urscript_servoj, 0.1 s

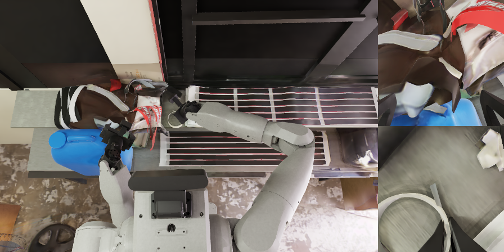R joints -67 -38 95 98 -94 -44 -27, 574 -8 303, 30 30 -91, 70 -71 -1, 6. L joints -15 -5 7 -141 -69 46 67, 443 251 461, 78 1 -62, -33 -84 -43, 89. Camera 62 -40 1580, 33 -1 -94, -2 -100 0
servoj([-1.1685, -0.6697, 1.6662, 1.7098, -1.6342, -0.7753, -0.4659]) # right
rq_move(237) # right
servoj([-0.2643, -0.0904, 0.1164, -2.4558, -1.2081, 0.8010, 1.1636]) # left
rq_move(3) # left

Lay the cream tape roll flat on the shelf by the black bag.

servoj([-1.1700, -0.6641, 1.6620, 1.7022, -1.6381, -0.7710, -0.4688]) # right
rq_move(255) # right
